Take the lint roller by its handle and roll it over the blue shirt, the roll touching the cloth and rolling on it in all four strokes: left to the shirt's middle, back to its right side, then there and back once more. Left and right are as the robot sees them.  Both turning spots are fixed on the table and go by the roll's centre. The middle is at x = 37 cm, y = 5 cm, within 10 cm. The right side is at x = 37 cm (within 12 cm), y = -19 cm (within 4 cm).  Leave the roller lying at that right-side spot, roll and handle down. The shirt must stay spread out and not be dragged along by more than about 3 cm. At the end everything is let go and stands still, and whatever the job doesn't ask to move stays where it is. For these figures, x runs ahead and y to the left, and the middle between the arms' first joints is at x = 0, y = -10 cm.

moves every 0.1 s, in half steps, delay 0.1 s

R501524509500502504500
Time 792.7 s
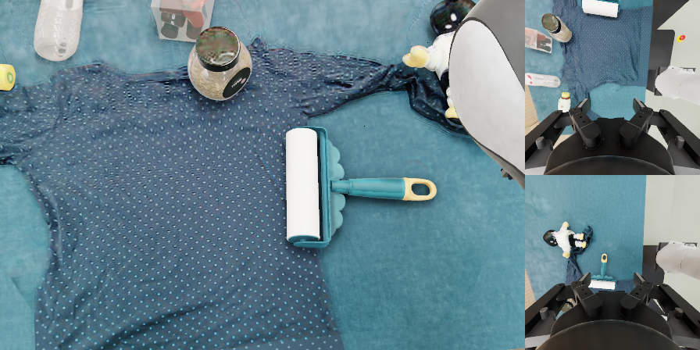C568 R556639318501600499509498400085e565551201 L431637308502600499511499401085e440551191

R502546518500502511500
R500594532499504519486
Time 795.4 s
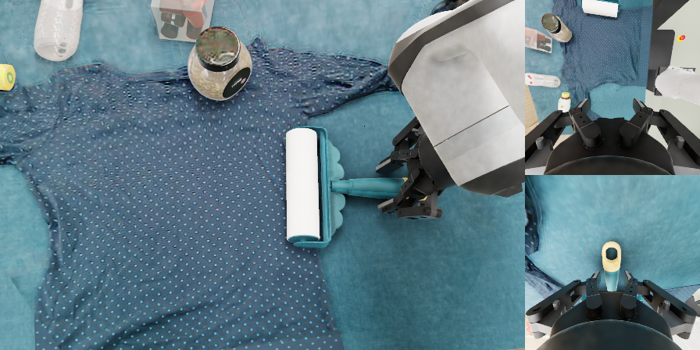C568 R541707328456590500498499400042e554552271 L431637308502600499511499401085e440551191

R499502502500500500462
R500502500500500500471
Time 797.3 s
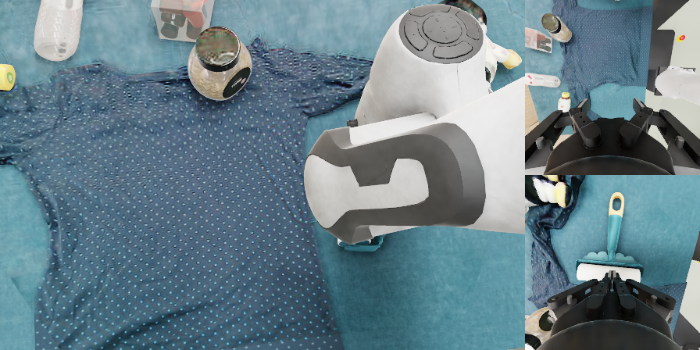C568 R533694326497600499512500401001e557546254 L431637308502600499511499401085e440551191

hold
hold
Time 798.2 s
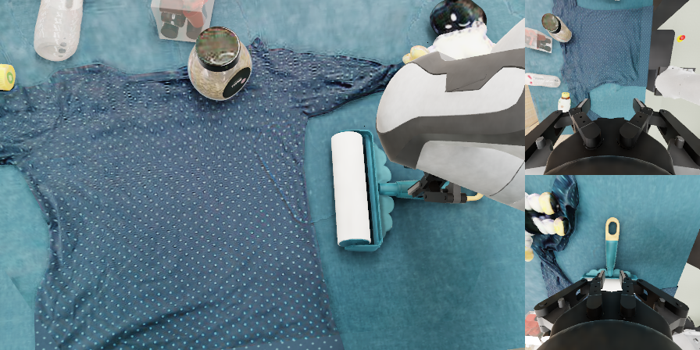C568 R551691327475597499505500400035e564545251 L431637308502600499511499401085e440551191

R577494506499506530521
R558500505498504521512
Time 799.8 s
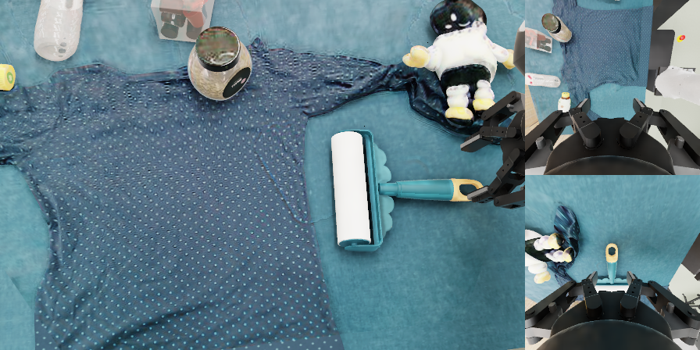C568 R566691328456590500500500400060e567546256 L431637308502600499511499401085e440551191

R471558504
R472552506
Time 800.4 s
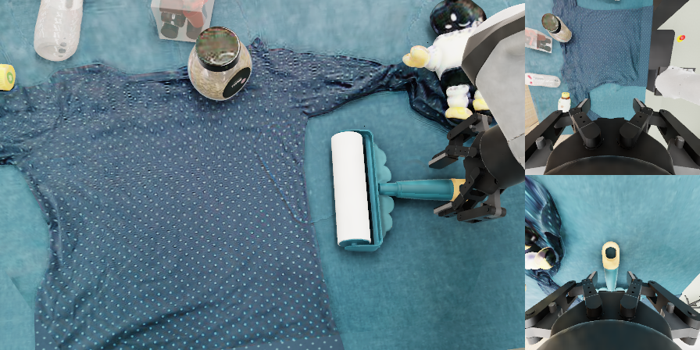C568 R559705328456590499501499400060e560551270 L431637308502600499511499401085e440551191

R494512504502500501490
R497508503500500500460
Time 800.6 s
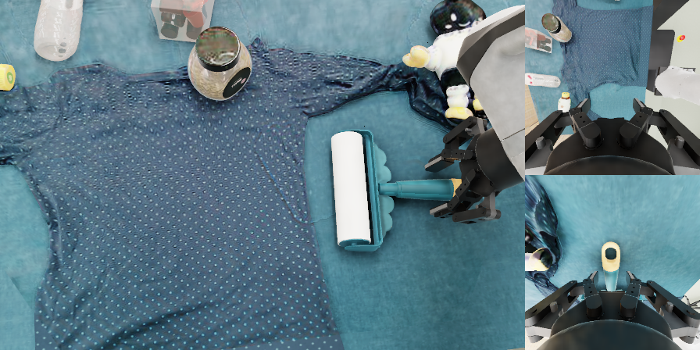C568 R558706328456590500501500400053e559552272 L431637308502600499511499401085e440551191

R497506503500500500460
R499504502500502500460
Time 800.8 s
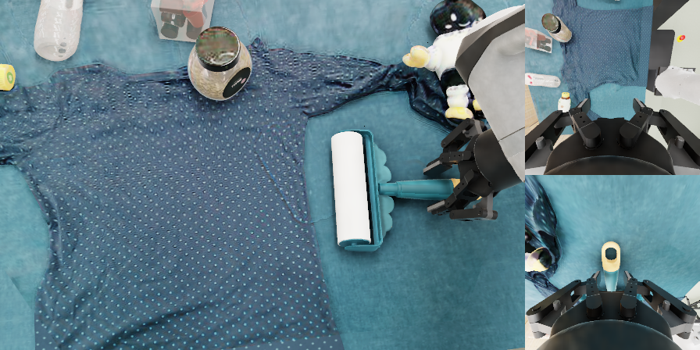C568 R558707328456590500501500400042e559552272 L431637308502600499511499401085e440551191

R499502502500502500463
R499502502500500500472
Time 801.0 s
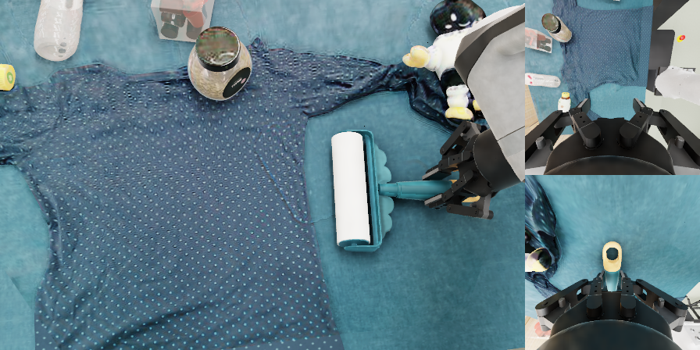C568 R558707328456590500500500400028e559552272 L431637308502600499511499401085e440551191

R499502502500500500473
R499502502500500500473
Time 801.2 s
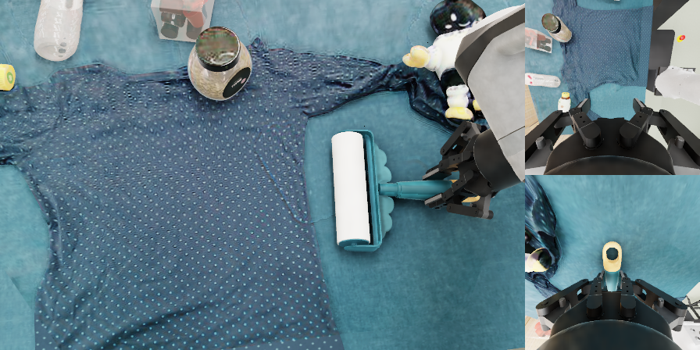C568 R557707328456590500500500400027e559552272 L431637308502600499511499401085e440551191

R499502502500500500473
hold
R496490500
R492476499
R467452496500494489490
R445436494501492481490
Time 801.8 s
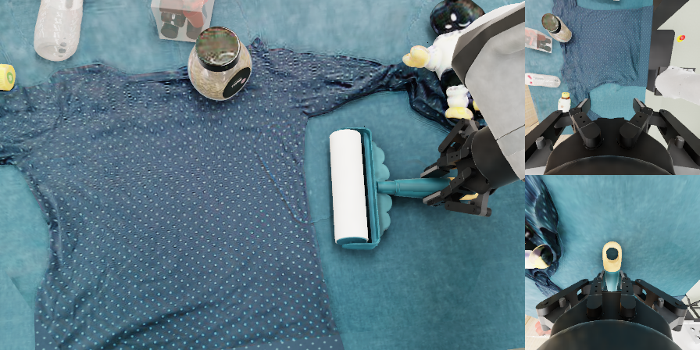C568 R556704328457590499501500400027e559551269 L431637308502600499511499401085e440551191

R421444489502490467490
R420462486502490460490
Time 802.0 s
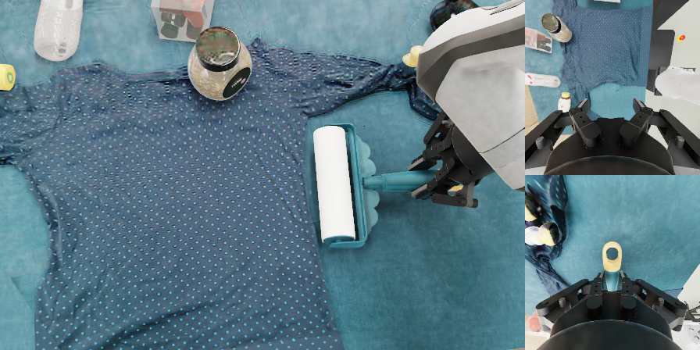C568 R549698328465594499505500400027e559547261 L431637308502600499511499401085e440551191

R433482490502492456490
R442488495504494456490
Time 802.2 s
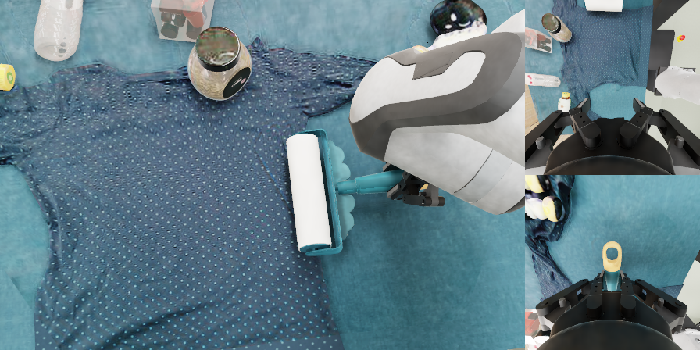C568 R540695327480598498509500400027e559546255 L431637308502600499511499401085e440551191

R470492499504496463490
R484494498504498467490
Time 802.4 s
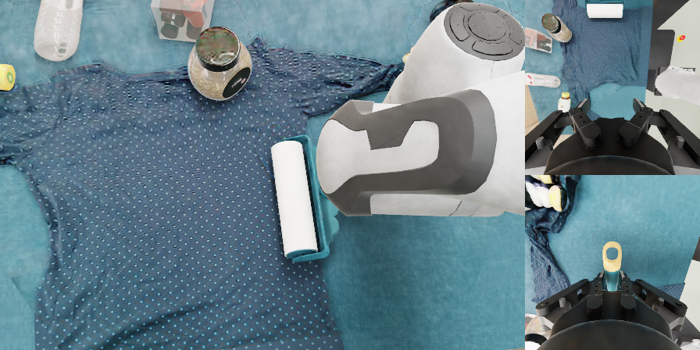C568 R534694326496600499511499401027e557546254 L431637308502600499511499401085e440551191

R500496500502500484490
R510498502
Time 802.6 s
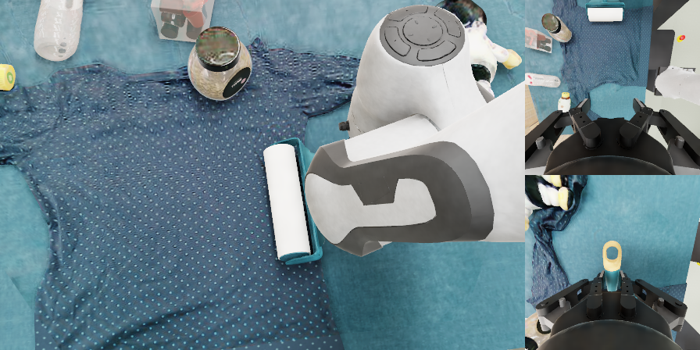C568 R533694326503600500512500401027e557546254 L431637308502600499511499401085e440551191

R508500501
hold
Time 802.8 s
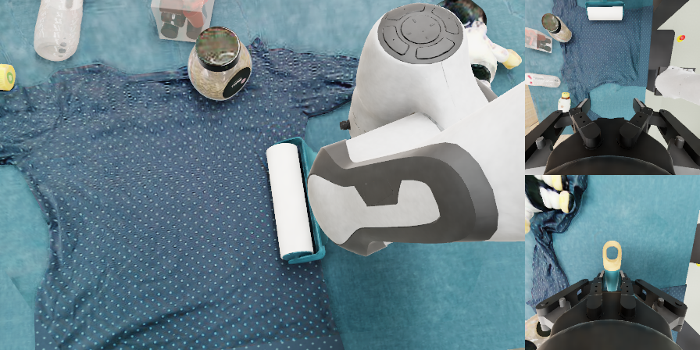C568 R534694326503600500511499401027e557546254 L431637308502600499511499401085e440551191

hold
hold
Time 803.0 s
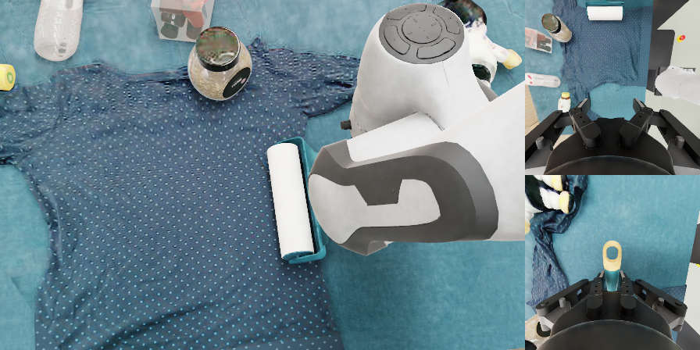C568 R534694326503600500511499401027e557546254 L431637308502600499511499401085e440551191

R484500496
R468502494
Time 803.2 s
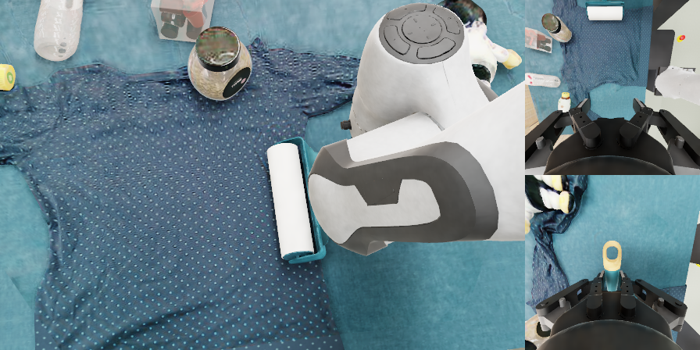C568 R534694326503600500511499401027e557546254 L431637308502600499511499401085e440551191

R430504493501500498490
R405506491
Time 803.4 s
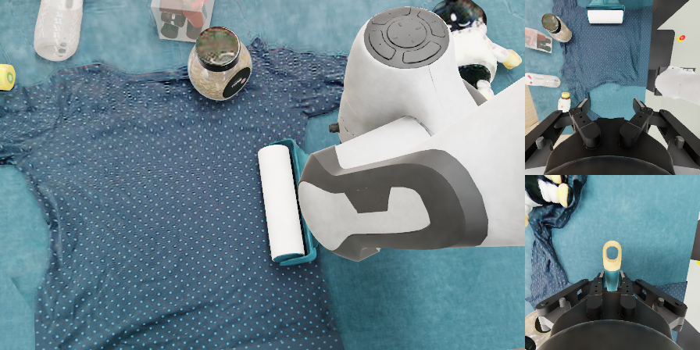C568 R529694326503600500512500401027e555546255 L431637308502600499511499401085e440551191

R388506489501500496490
R389506488
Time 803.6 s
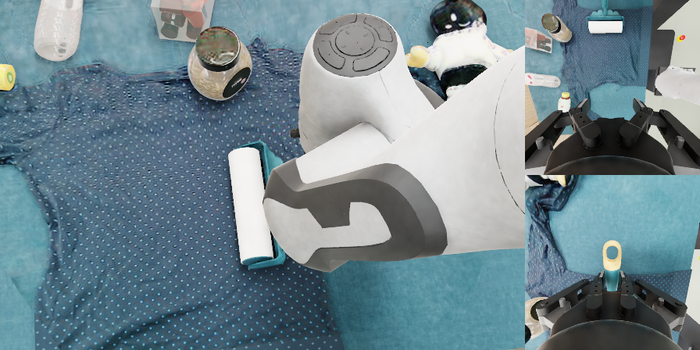C568 R518695324504600501512500401027e552547256 L431637308502600499511499401085e440551191

R393504489
R392504491499502497490
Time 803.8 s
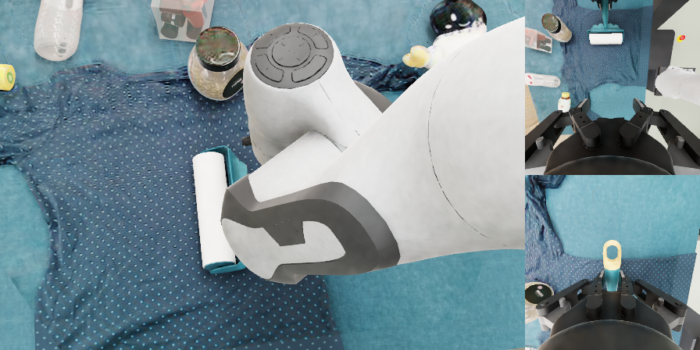C568 R506695323505600501512501401027e547548258 L431637308502600499511499401085e440551191

R395504490
R398506491500500496490
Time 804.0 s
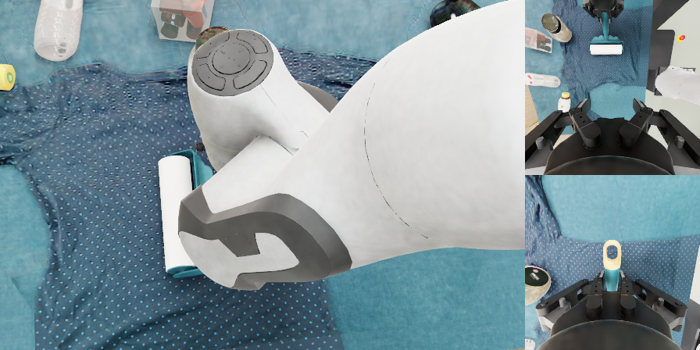C568 R494696321505600501511500401027e543550260 L431637308502600499511499401085e440551191

R429504494
R458504499
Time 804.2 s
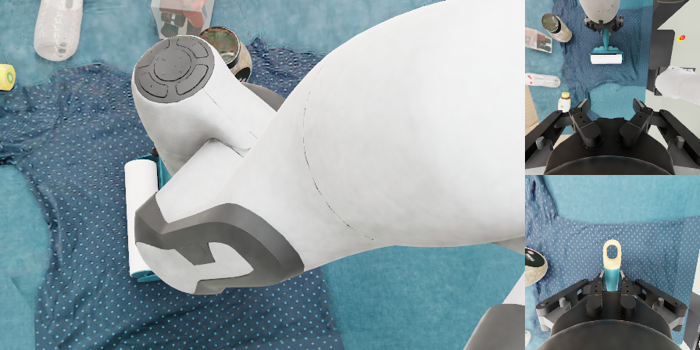C568 R484697320506600501512500401027e538552262 L431637308502600499511499401085e440551191

R490500503
hold
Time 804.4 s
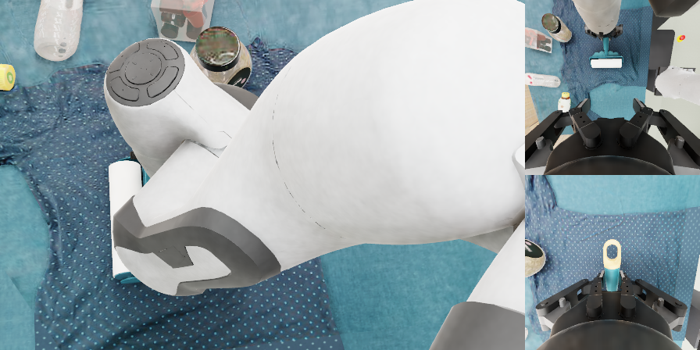C568 R480697320507600501512500401027e536553263 L431637308502600499511499401085e440551191

hold
hold
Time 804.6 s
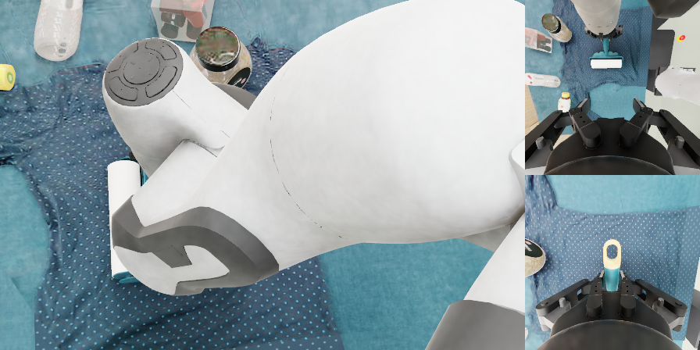C568 R480697320507600501512500401027e536553263 L431637308502600499511499401085e440551191

R520500503
R536502505501500498490
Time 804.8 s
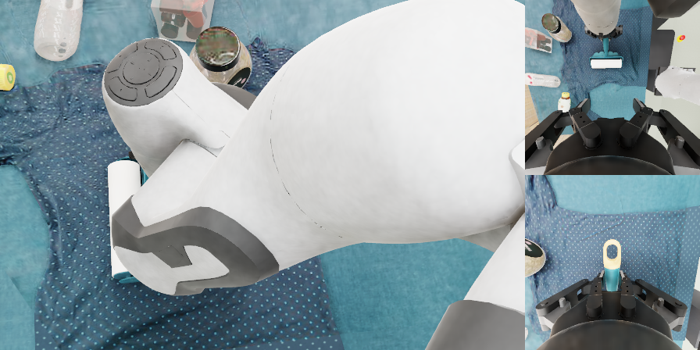C568 R481697320507600501512500401027e536553263 L431637308502600499511499401085e440551191

R576504510
R599504510501500498490
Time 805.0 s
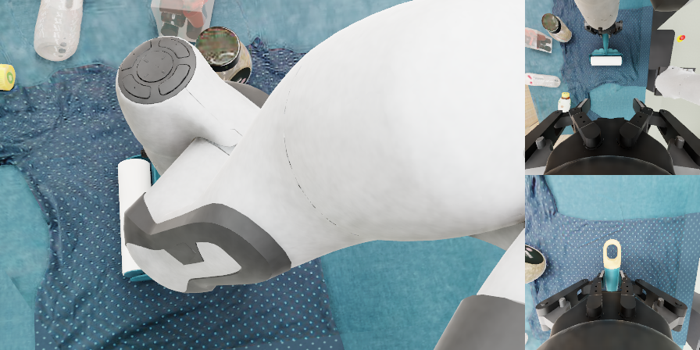C568 R486697321508600501511500401027e538552263 L431637308502600499511499401085e440551191

R617504513
R615502512501500498490
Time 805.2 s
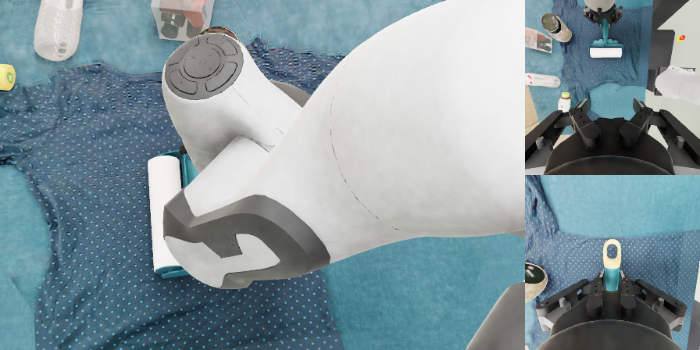C568 R500698322509600500511499401027e543550262 L431637308502600499511499401085e440551191

R613504511
R615504512501498498490
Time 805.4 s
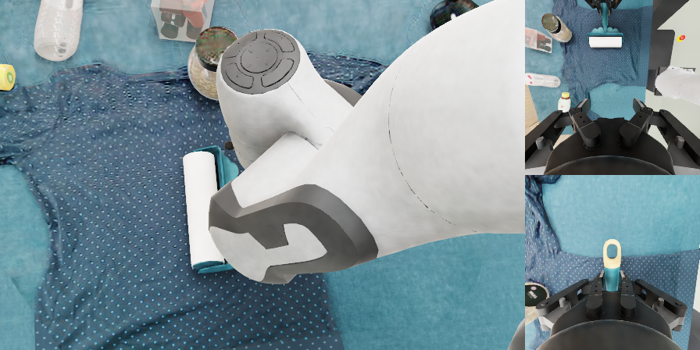C568 R509699323509600500511499401027e546549261 L431637308502600499511499401085e440551191

R611504512
R606504513501500498490
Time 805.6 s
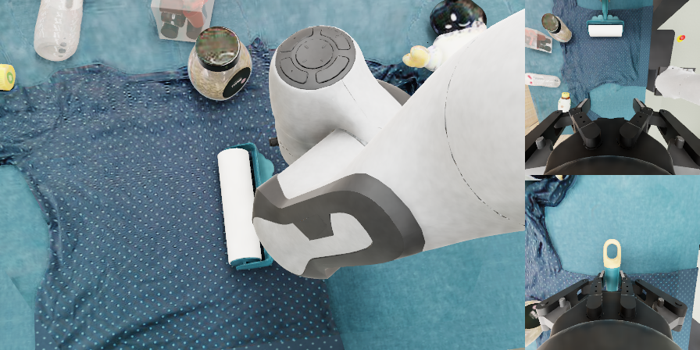C568 R522699325510599500511499401027e550548260 L431637308502600499511499401085e440551191

R574502507
R547502505503498499490
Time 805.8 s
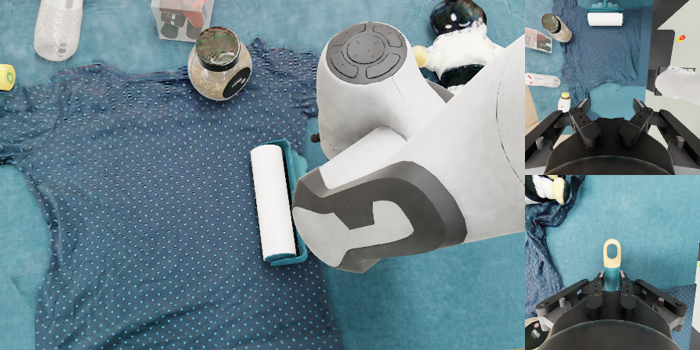C568 R534700326511599500510499401027e553548260 L431637308502600499511499401085e440551191

R498502499
R474502496
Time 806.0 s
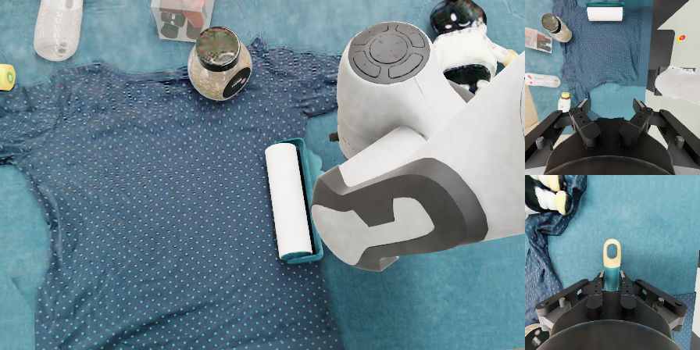C568 R535700326511599501511500401027e554548260 L431637308502600499511499401085e440551191

R428504492501500498490
R402506488
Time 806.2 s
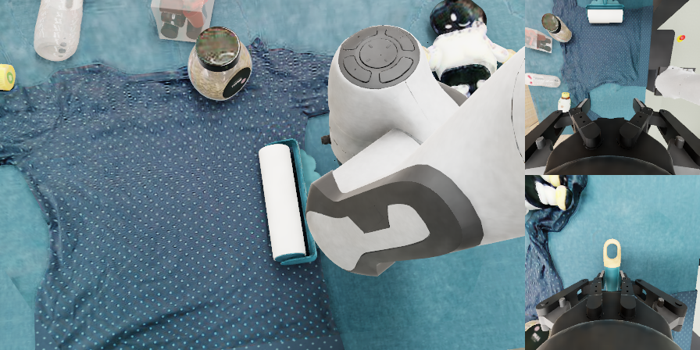C568 R529700326511599502512500401027e551548261 L431637308502600499511499401085e440551191

R385508488499500497490
R388506489
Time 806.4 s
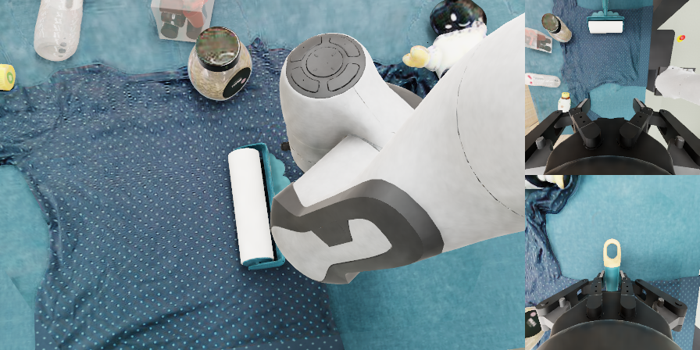C568 R520700324512599502512500401027e548549262 L431637308502600499511499401085e440551191

R390506490499502497490
R387506489
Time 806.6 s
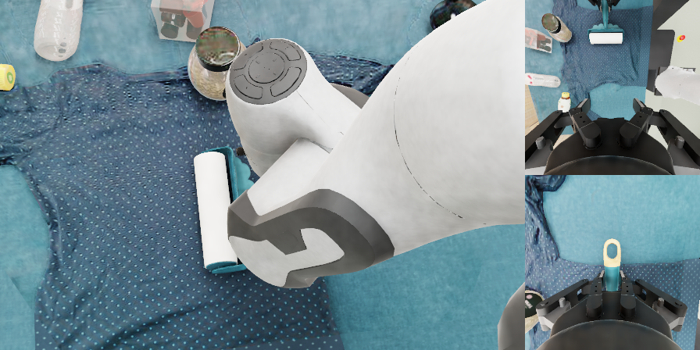C568 R508701323513599502512500401027e544550263 L431637308502600499511499401085e440551191

R389506488500500496490
R395506490
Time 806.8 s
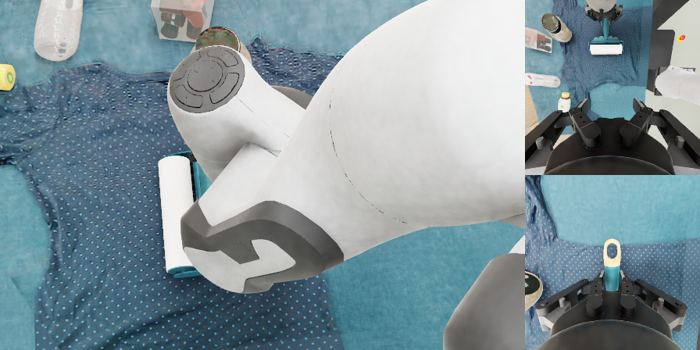C568 R495702322514599502512500401027e539552265 L431637308502600499511499401085e440551191

R427506494
R454506497
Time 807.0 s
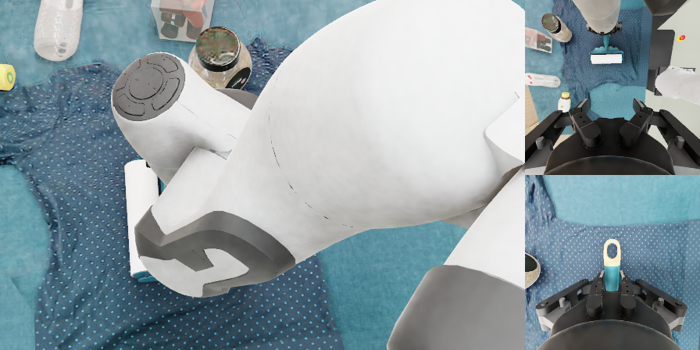C568 R485702320515599502512500401027e534555266 L431637308502600499511499401085e440551191

R506504502501502498490
R528502504
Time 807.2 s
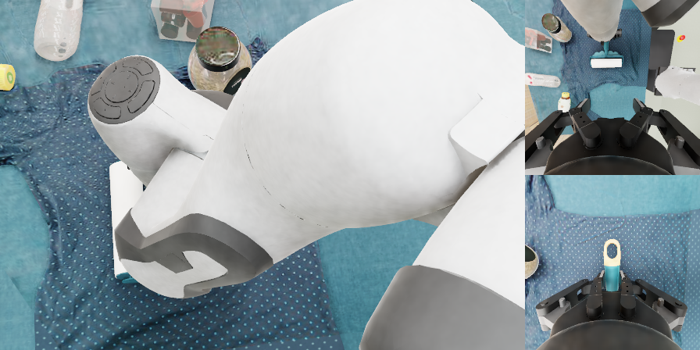C568 R482703320515599502512500401027e532556267 L431637308502600499511499401085e440551191

R574502509500500496490
R601500511500500494490
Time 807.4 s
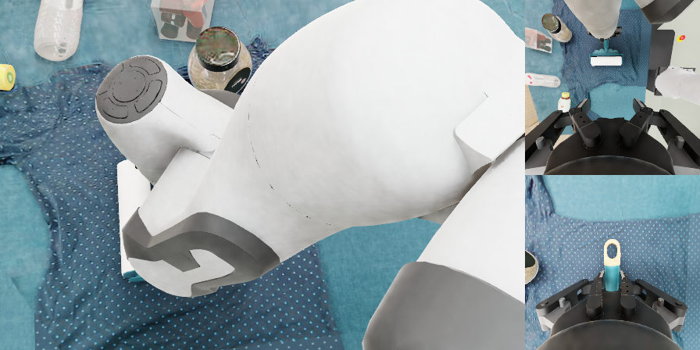C568 R486703321517599501511500401027e534555267 L431637308502600499511499401085e440551191

R619498513502500494490
R615498512502498494490
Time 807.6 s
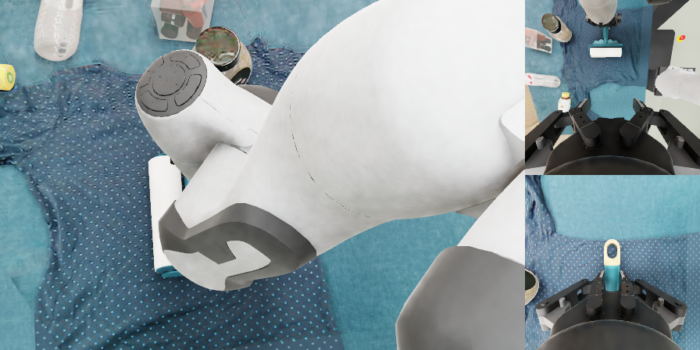C568 R501703323520598502511499401027e538553266 L431637308502600499511499401085e440551191

R613498511502498494490
R615498514501498492490
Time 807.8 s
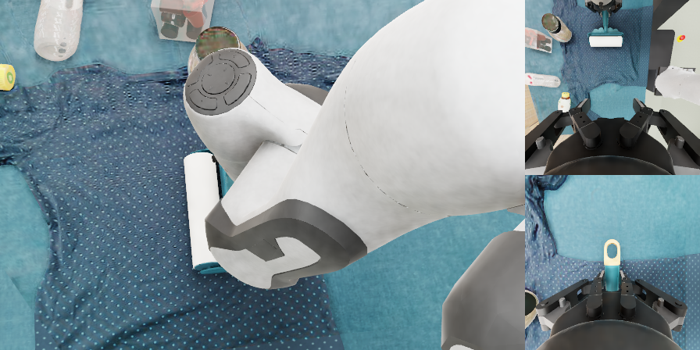C568 R511703323522598502511499401027e541552265 L431637308502600499511499401085e440551191

R611498512502500494490
R609498512502500494490
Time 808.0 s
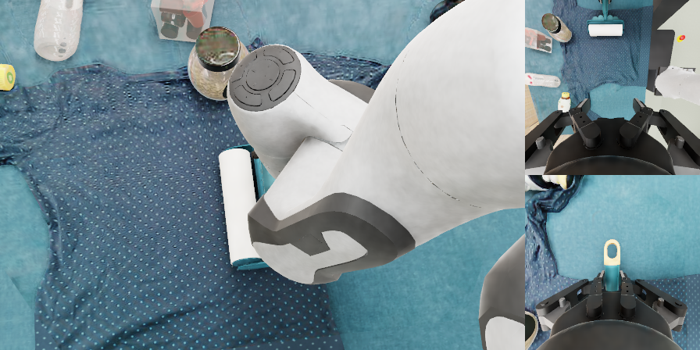C568 R523703325525597502511499401027e545551265 L431637308502600499511499401085e440551191

R576500508502498494490
R547500505
